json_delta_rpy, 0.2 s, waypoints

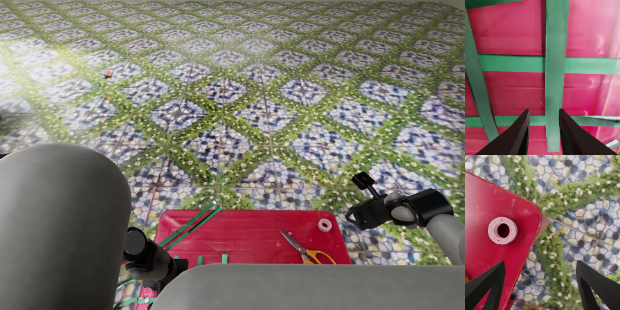R 425 -317 103, 40 17 -90, 41 -91 1, 66. L 247 225 33, 0 -2 -100, 0 100 -2, 26. Base. Camera 63 60 733, 69 1 -72, 1 -100 0

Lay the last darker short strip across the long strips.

{"right": {"position": {"x": 0.0, "y": 0.0, "z": 0.1}, "rotation": {"roll": -0.2, "pitch": -0.3, "yaw": -0.1}}, "left": {"position": {"x": 2.8, "y": 4.3, "z": 7.1}, "rotation": {"roll": 0.3, "pitch": -0.5, "yaw": -0.1}, "grip": 0.30}, "base": {"forward": -0.5, "left": 0.5, "turn_left": 0.0}}
